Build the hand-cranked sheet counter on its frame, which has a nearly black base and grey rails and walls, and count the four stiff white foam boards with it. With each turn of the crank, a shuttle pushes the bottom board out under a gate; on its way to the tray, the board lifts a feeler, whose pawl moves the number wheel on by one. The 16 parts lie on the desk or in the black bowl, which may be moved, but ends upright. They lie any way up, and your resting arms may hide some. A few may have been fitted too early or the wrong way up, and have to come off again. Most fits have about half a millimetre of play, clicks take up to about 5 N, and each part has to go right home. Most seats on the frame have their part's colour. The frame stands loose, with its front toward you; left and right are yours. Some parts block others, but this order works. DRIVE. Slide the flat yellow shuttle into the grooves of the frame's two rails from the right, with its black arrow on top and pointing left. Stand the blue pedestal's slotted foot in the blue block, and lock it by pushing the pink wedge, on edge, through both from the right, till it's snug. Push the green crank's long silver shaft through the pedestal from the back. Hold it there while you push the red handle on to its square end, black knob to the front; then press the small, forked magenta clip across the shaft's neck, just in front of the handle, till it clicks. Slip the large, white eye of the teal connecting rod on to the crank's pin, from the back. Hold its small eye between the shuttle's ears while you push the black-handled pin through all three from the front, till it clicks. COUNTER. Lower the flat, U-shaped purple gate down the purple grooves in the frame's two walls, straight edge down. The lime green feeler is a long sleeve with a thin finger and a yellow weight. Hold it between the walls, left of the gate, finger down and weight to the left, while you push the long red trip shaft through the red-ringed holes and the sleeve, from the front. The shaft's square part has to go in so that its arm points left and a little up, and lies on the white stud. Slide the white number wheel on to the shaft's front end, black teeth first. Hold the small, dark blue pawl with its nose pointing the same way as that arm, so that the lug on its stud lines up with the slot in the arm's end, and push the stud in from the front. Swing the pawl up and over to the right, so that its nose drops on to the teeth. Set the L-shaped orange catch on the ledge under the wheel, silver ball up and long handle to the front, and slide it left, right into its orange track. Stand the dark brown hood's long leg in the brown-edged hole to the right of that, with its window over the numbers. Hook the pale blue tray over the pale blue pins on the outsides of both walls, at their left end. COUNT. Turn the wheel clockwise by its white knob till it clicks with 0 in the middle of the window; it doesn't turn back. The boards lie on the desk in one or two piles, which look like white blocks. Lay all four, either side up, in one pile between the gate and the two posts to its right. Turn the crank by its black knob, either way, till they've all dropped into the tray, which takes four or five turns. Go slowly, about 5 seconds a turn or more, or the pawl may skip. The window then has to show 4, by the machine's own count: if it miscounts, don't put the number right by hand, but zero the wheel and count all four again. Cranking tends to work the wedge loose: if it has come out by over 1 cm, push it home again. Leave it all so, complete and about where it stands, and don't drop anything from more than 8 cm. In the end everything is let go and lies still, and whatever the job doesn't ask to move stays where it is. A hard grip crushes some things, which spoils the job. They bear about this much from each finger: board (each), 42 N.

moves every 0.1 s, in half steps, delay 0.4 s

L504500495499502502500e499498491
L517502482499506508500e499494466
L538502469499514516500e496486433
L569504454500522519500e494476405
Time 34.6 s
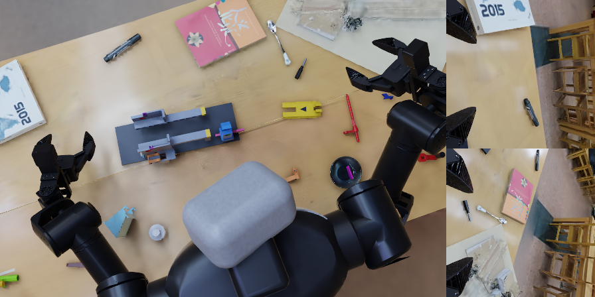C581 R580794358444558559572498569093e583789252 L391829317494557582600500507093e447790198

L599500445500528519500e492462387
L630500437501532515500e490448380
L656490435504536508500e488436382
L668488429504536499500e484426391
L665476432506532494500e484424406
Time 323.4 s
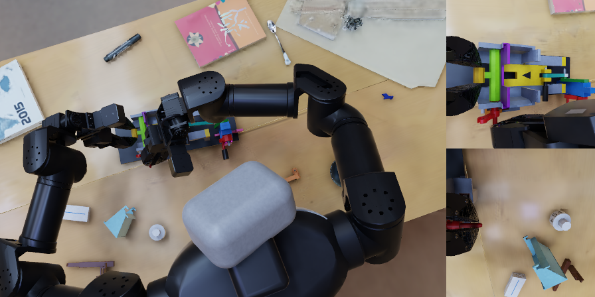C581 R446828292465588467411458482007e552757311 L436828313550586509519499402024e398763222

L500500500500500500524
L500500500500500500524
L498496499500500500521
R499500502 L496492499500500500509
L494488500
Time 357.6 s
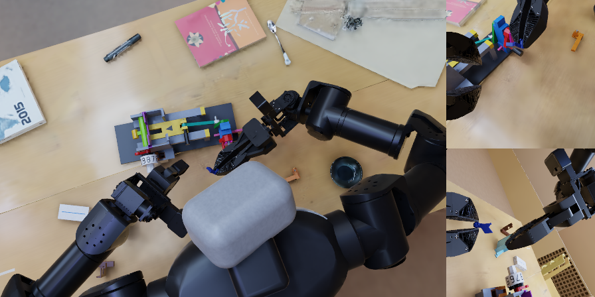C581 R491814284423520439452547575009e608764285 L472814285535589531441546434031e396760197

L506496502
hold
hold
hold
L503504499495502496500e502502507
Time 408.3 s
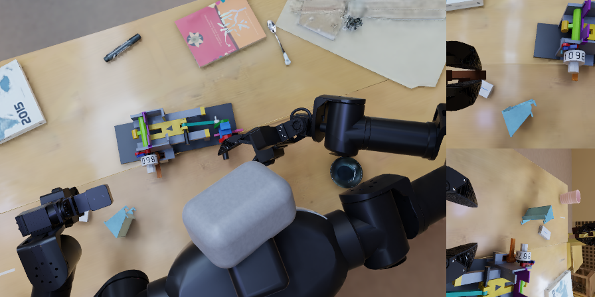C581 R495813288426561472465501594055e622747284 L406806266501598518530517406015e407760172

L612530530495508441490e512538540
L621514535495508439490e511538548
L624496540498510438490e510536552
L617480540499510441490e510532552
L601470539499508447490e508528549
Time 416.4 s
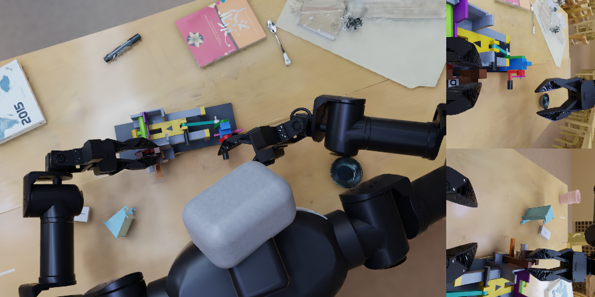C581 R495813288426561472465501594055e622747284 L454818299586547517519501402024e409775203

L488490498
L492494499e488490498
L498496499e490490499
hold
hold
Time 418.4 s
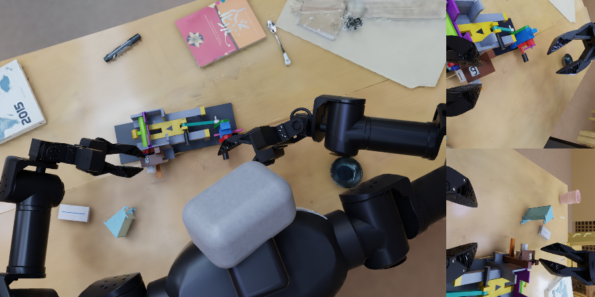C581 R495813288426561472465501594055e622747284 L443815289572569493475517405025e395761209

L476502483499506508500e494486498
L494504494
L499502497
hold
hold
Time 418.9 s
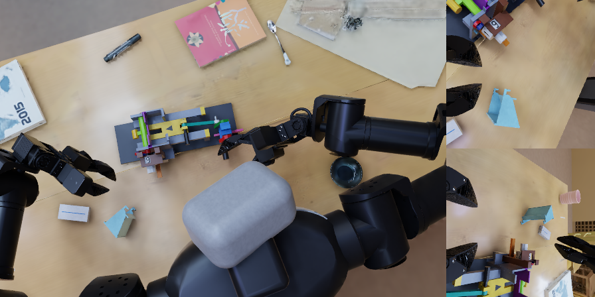C581 R495813288426561472465501594055e622747284 L424815276546586478443510418025e387746210

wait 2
L498514489497504501500e500502500
L488540460496516505500e498498499
L478568427495528509500e498494495
L470576403490532509500e497490490
L471566399489528507500e497490490
L480540428492520504500e496492492
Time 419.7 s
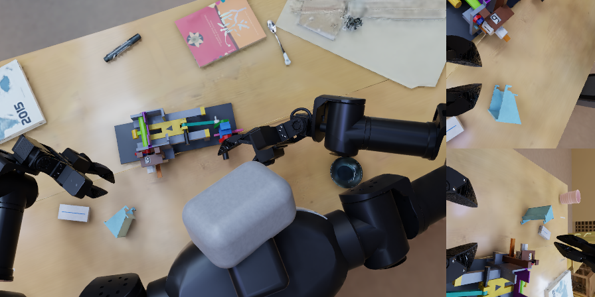C581 R495813288426561472465501594055e622747284 L423817274544586476441508420025e387746209

L490514467496508501500e499496497
L498502495
hold
hold
hold
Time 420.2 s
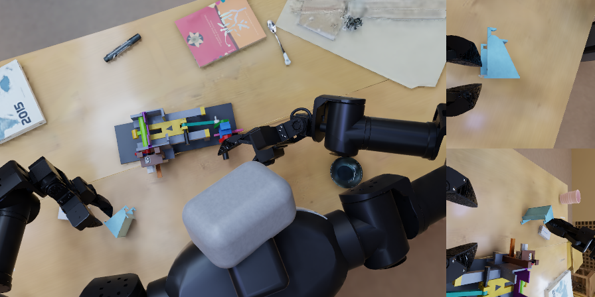C581 R495813288426561472465501594055e622747284 L417832254532587462424499435025e386744208

L503508497500500500494
L506518494500500500494
L507516492500500500495
L509514492
L508514494
L508514494
L508514494
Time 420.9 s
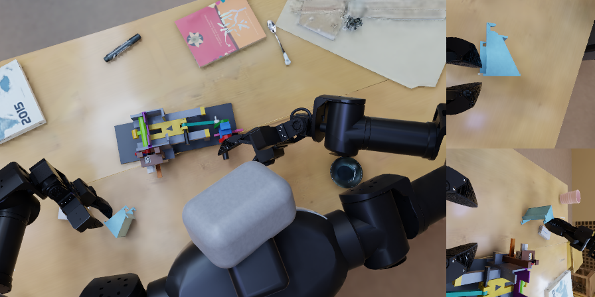C581 R495813288426561472465501594055e622747284 L417834253532587462424500435021e386745208

L507514492
L507514492
L506510496
L505504498499500497479
L504502499501500498479
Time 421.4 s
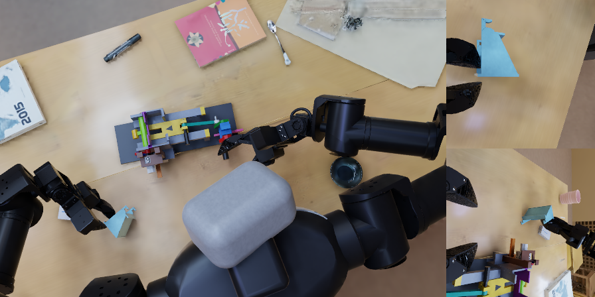C581 R495813288426561472465501594055e622747284 L418837252532587462424500435020e387745207

L504502499500502500487
hold
hold
hold
hold
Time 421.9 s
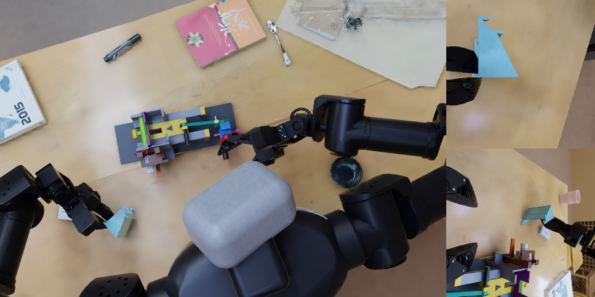C581 R495813288426561472465501594055e622747284 L419838251532587462424500435004e387746207

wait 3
L499498504502500501496e499498497
L494492513506500506496e496488494
L485482526514500515496e490476486
L478468541522502522496e488464481
L477454554528504524496e486456478
L480446559531506526496e487452476
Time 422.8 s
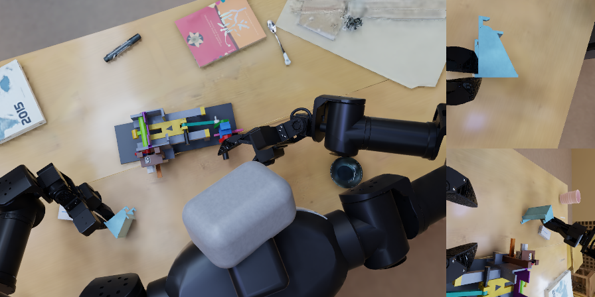C581 R495813288426561472465501594055e622747284 L419838251531587462423500436004e387745207

L482436566537506528496e488448475
L487428568540506526496e490446473
L496424562537508521496e492450474
L501428553532508517496e494458479
L503442541527506514496e498466482
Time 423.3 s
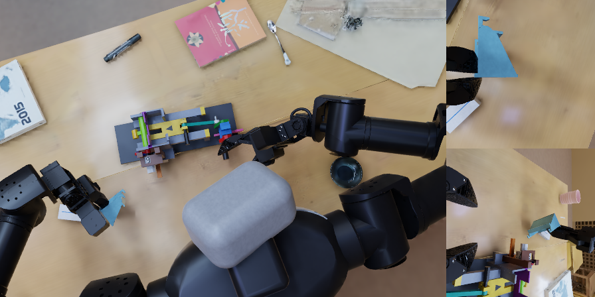C581 R495813288426561472465501594055e622747284 L414830263511598483422497437004e384737202

L504462525516504508496e499478489
L502482507505502504496e499492496
L497494503
L495496502
hold
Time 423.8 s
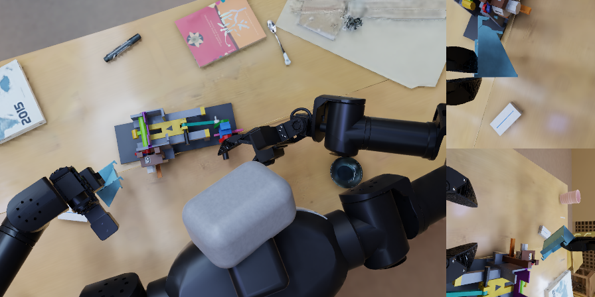C581 R495813288426561472465501594055e622747284 L414814277494599511419502442004e382727197

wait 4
L497502501e501498498
L492508506503498503496e500502500
L484518516507498504496e500506500
L480528521510498508496e501512503
L474534527511496510496e503518503
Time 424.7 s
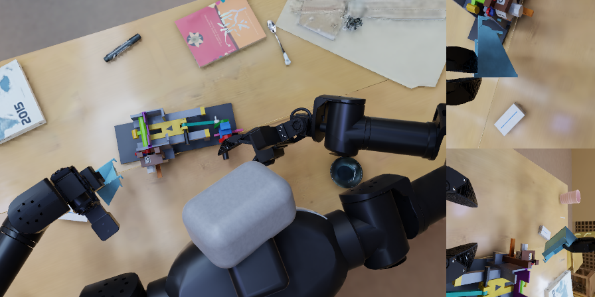C581 R495813288426561472465501594055e622747284 L414813278493599513419502442004e382726196

L475540530513496511496e502522505
L469544536517498512496e502524505
L471546536517500512496e505526504
L471546536519502513496e505530504
L474544540523504514496e508532501
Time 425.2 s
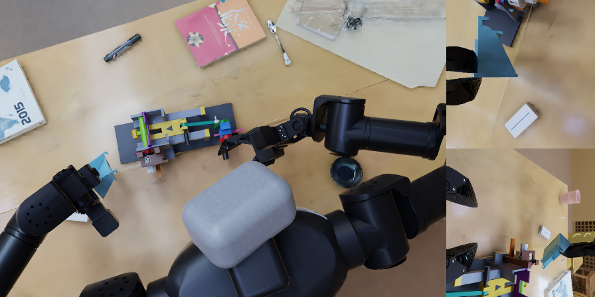C581 R495813288426561472465501594055e622747284 L407818283485597521420501440004e383728197

L479540537522506516496e508532501
L490536537525510515496e508534501
L500532536525514515496e511534498
L510528531523516514496e511534498
L523520531524518510496e512532496
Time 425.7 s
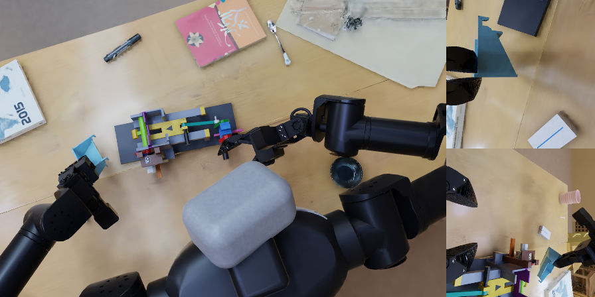C581 R495813288426561472465501594055e622747284 L398828295472587540419501442004e384735197

L531516526524520510496e513530494
L540514518522522510496e513530494
L550512513520522509496e513528494
L552506509519522506496e513526494
L556506504516520503496e511522493
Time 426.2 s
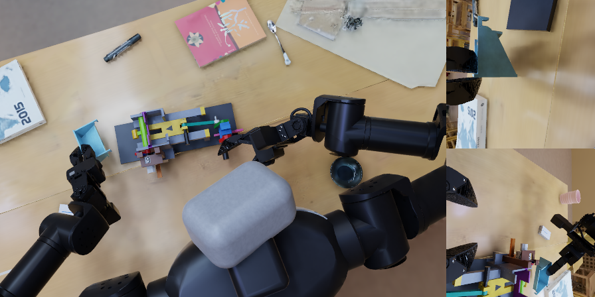C581 R495813288426561472465501594055e622747284 L398832306468570564411501455004e387743197

L551504500513518505496e511518493
L547502499509516503496e508516494
L535502497506512500496e506510496
L523500500504506499496e505508498
L511500499e503506499
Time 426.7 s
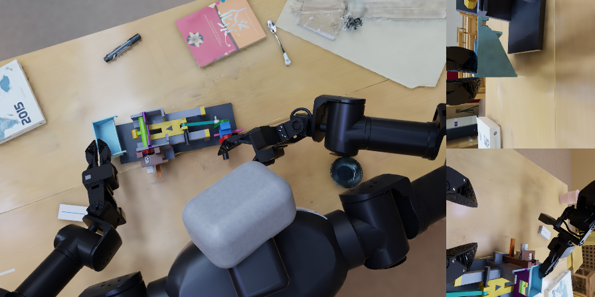C581 R495813288426561472465501594055e622747284 L409833310477555580404501472004e389749195

L506500500
L503498503
L504498501
L504498501
hold
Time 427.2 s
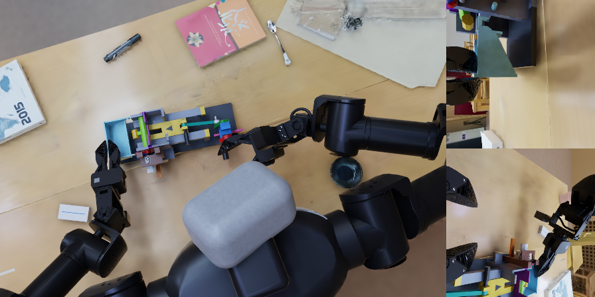C581 R495813288426561472465501594055e622747284 L416833309483551585402500480004e391751194

hold
L504498499502502501496
L506496500
L507500498
L507502498
L509502499
L508502501
L508502501
L506500500
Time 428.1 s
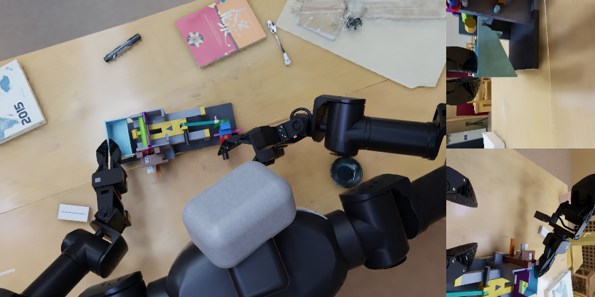C581 R495813288426561472465501594055e622747284 L417832310484549585402500481004e391751194

L506500500
L508500501
L508500501
L508500503
L508500503
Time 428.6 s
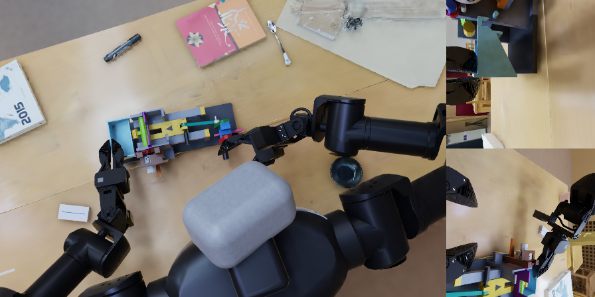C581 R495813288426561472465501594055e622747284 L419833310484550585402500481004e391752194

L508500503
L508498503
L508498503
L506498502
hold
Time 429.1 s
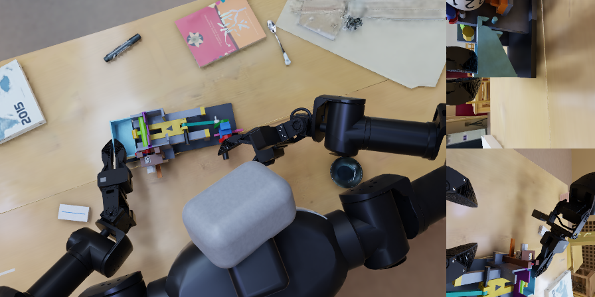C581 R495813288426561472465501594055e622747284 L420833310484550585402500481004e392753195

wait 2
L500504500
L500508500
L500510500
L500508500
L500506500
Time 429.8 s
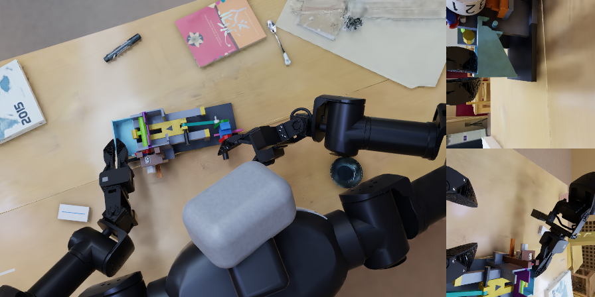C581 R495813288426561472465501594055e622747284 L422833310484550585402500481004e392754195

L500506500
L500506500
L500506500
L501506498
L499506497
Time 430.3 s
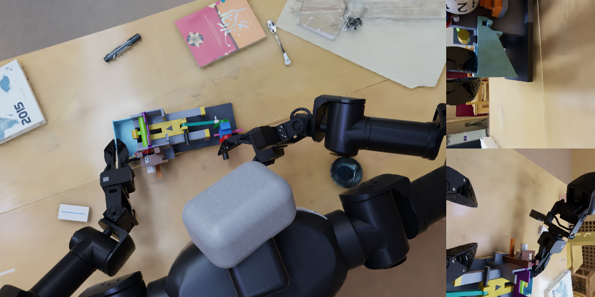C581 R495813288426561472465501594055e622747284 L422835310484550585402500481004e393755195

L499504497
hold
hold
hold
L500502500500500500524
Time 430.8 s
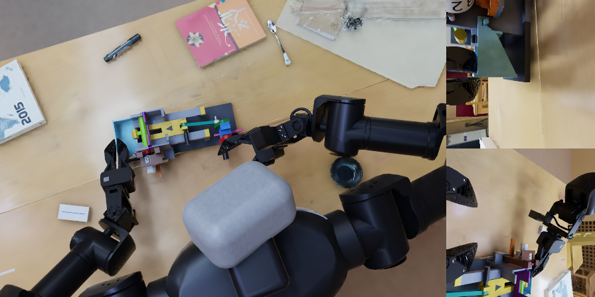C581 R495813288426561472465501594055e622747284 L422836311484549585402500481004e393755195

L499500502500500500524
L501496496500500500520
L501492490500500500508
L501492485
L501494485
L501494485
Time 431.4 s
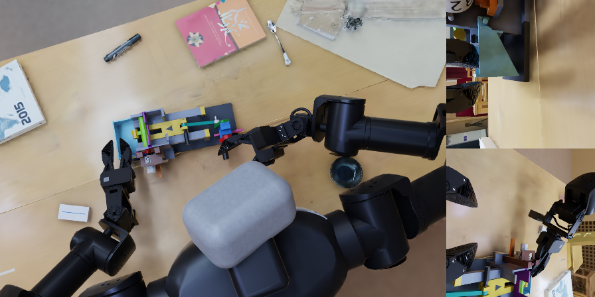C581 R495813288426561472465501594055e622747284 L422836310484549585402500481022e393755195

L500496487
L500500494
hold
hold
hold
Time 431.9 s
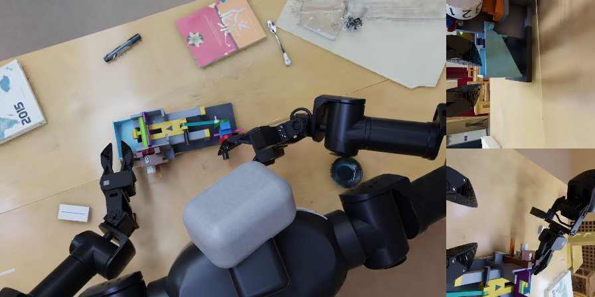C581 R495813288426561472465501594055e622747284 L422834308484549586402500481026e392753194

L501500492501500498500e499496496
L505498474505502491500e500490483
L511494451510504484500e498480470
L509490431511504480500e497472461
L512480422512504479500e495464458
L513470420513506481500e496462463
L515462427514508484500e493462470
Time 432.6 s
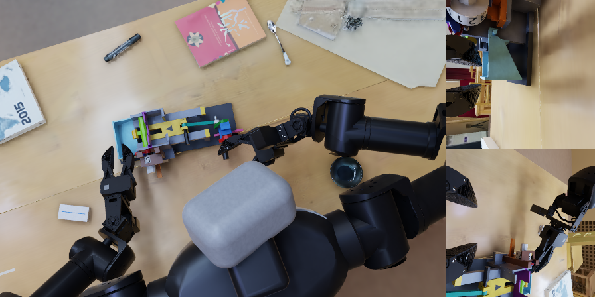C581 R495813288426561472465501594055e622747284 L423832306486547587402504482026e392752192

L510466440511506487500e494468479
L505478461505504491500e496478488
L500492483e498490495
L497498497
hold
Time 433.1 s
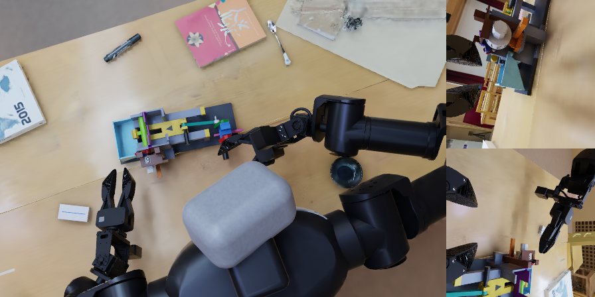C581 R495813288426561472465501594055e622747284 L428823287500535594404526490026e391744183

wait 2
L509504499501498496500e508512496
L533510496507494486500e525542483
L563518494512490472500e550576471
L580522489514484467500e572590463
L580520489514482467500e583588461
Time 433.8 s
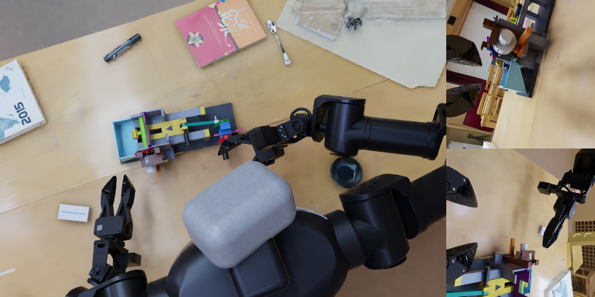C581 R495813288426561472465501594055e622747284 L428822283502534594405529492026e392743181

L572516489512484470500e579570466
L543508492506488481500e554542478
L518504496503496492500e522516491
hold
hold
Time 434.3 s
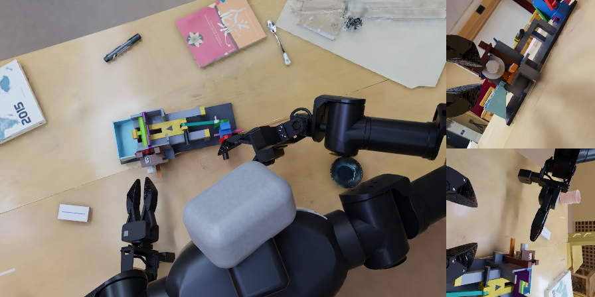C581 R495813288426561472465501594055e622747284 L443825282499524597414550487026e404758174

hold
hold
hold
hold
hold
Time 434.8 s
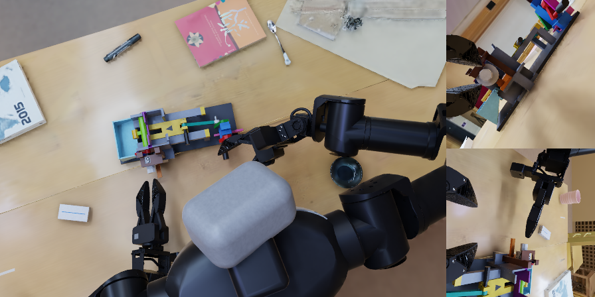C581 R495813288426561472465501594055e622747284 L448826281496521598419557485026e411764172

L500502513
L499504521
L500502519
L500502517
L500502517
L498500518
L499502515
L501502515
L500502517
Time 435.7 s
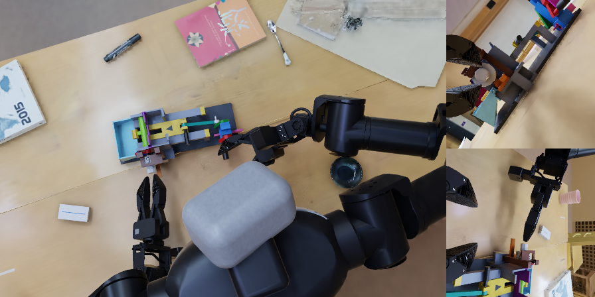C581 R495813288426561472465501594055e622747284 L448827284496521598419557484026e411765173

L498500512500500500473
L500500506500500500473
L501500503500500500480
L502500501500500500480
L502500501499500502480
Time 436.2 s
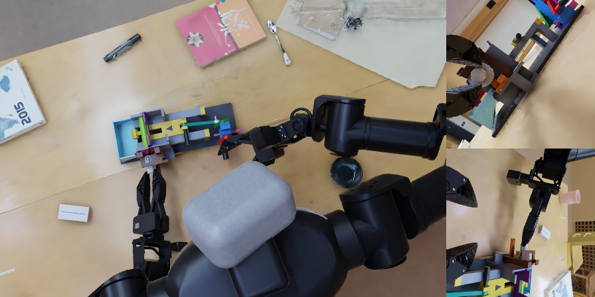C581 R495813288426561472465501594055e622747284 L448828287496521598419557484026e412767175

hold
hold
hold
hold
L499500502497500516490
L499500502494500530490
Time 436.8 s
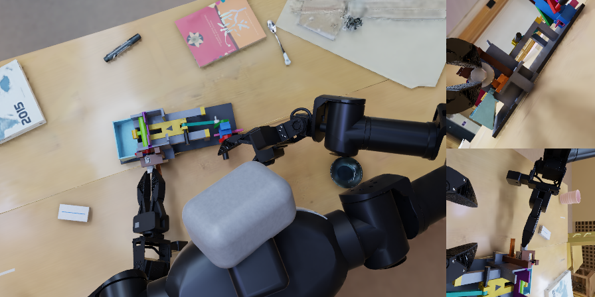C581 R495813288426561472465501594055e622747284 L448828288496521598419557484020e412767175

L499500502493500533490
L499500502494502536490
L499500502494502536490
L499500502492500535490
L499500502492500535490
L499500502492502535490
L499500502491502537490
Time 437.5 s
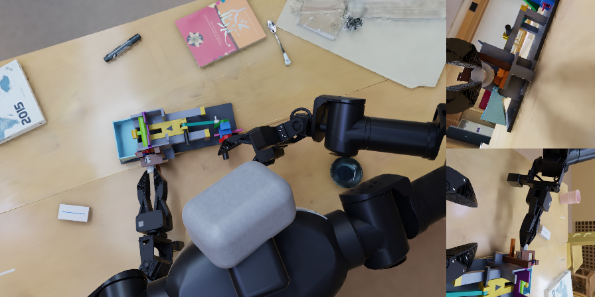C581 R495813288426561472465501594055e622747284 L448828288489524596407531481021e411766175

L499500502493502538490
L499500502497500520490
hold
hold
hold
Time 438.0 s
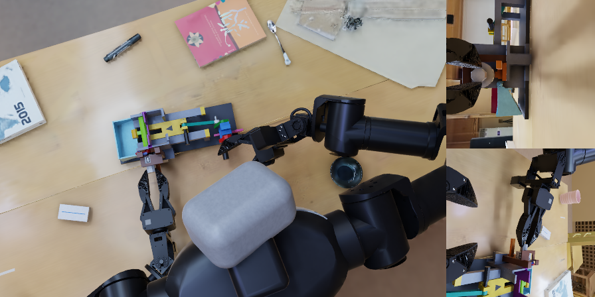C581 R495813288426561472465501594055e622747284 L448828288481526595402500480021e410766176

hold
L500500500500500500514
L500500500500500500509
L502498494500500500507
L502496488
L504496482
L505498480
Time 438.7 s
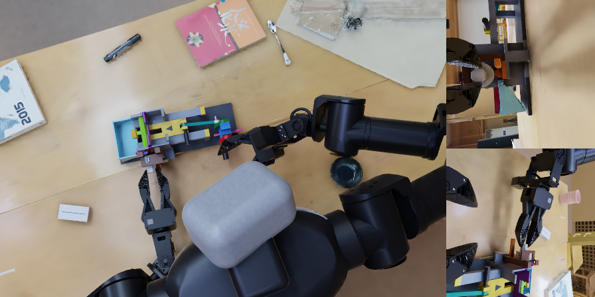C581 R495813288426561472465501594055e622747284 L448828288479526594402492480024e410766176

L504496482
L503496486e489494507
L503500491e491496508
L503500499
hold
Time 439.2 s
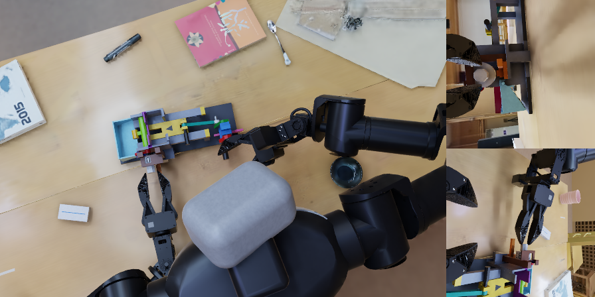C581 R495813288426561472465501594055e622747284 L448827286479525594402491480028e410765175

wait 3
L476514479496496501500e491486497
L428538444487490502500e474464491
L419546434484490505500e470458490
L455526464490496505500e483476494
L490506492
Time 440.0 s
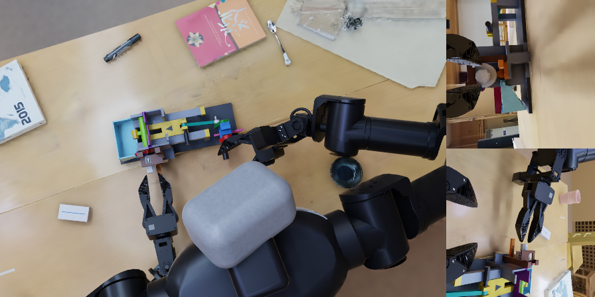C581 R495813288426561472465501594055e622747284 L448827284478526594402492480028e408764176

hold
hold
hold
L498500499e500498500
L487504502499498497500e497498501
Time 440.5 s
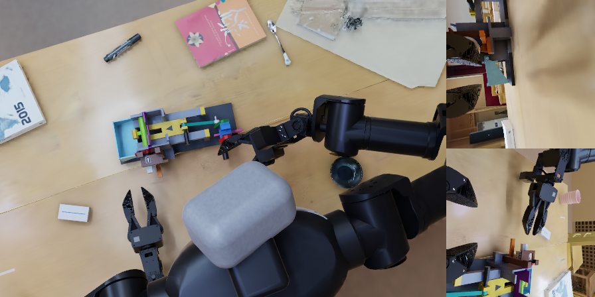C581 R495813288426561472465501594055e622747284 L436833275473533591404488476028e404759175

L473508504495492496500e492494506
L459510507492490497500e489492509
L452510511491488497500e485490512
L440512513491486497500e483488513
L436512514489484494500e480486516
L430512512487482494500e477482518
L429510510486480493500e477478518
L428510507484478490500e476476519
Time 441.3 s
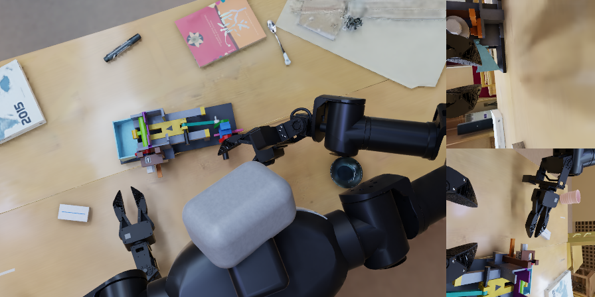C581 R495813288426561472465501594055e622747284 L427836276467540585406490468028e401756176

L430508506485478488500e475474519
L434506503485480488500e476472519
L439504500483480488500e476470519
L446500498484478486500e476468519
L454496497486478487500e479468518
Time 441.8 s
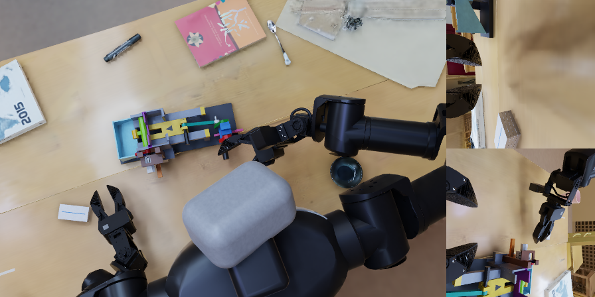C581 R495813288426561472465501594055e622747284 L409842276456556570413492452028e396751181

L463494491484480486500e480466516
L470492490484482484500e480464514
L477488492487482483500e482462515
L486488491487484483500e485464514
L493486489487486483500e486466510
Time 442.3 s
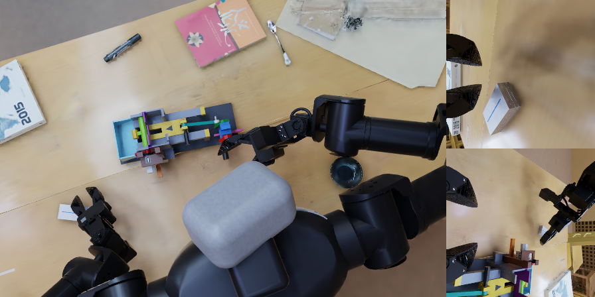C581 R495813288426561472465501594055e622747284 L396844273453573549424494436028e390743185

L498482489489486483500e489468509
L501480492490486486500e490470509
L505482491490490486500e491474508
L508484490491492489500e494476506
L507484492492492491500e494480504
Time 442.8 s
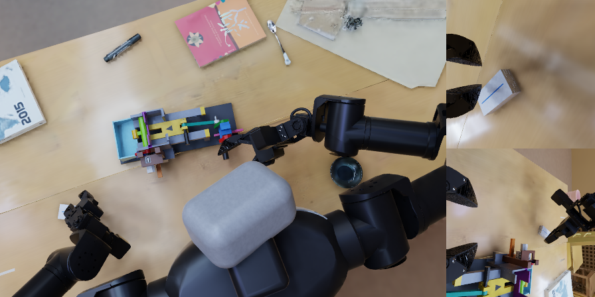C581 R495813288426561472465501594055e622747284 L392843268460587530435496424028e386735188

L511488493494494492500e497484503
L505490498498496495500e497486501
L503494499e498492499
Le500496500
hold
